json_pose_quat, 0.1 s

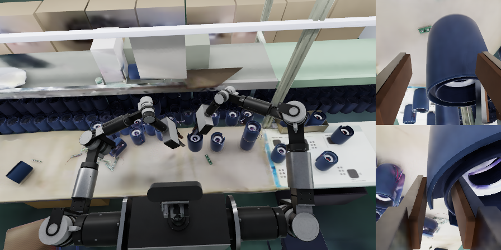R 518 -79 242, -4 42 -91, -100 -8 0, 17. L 443 -9 267, 9 -46 -89, 99 17 2, 43. Camera -157 -49 1288, 57 0 -82, -3 -100 -3
{"right": {"position": [0.518, -0.079, 0.242], "rotation": [0.145, -0.718, 0.662, 0.160], "gripper": 0.017}, "left": {"position": [0.443, -0.009, 0.267], "rotation": [0.189, 0.628, 0.740, -0.147], "gripper": 0.043}}

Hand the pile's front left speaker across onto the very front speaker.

{"right": {"position": [0.530, -0.109, 0.243], "rotation": [0.151, -0.695, 0.686, 0.155], "gripper": 0.000}, "left": {"position": [0.444, 0.057, 0.253], "rotation": [0.222, 0.592, 0.760, -0.147]}}
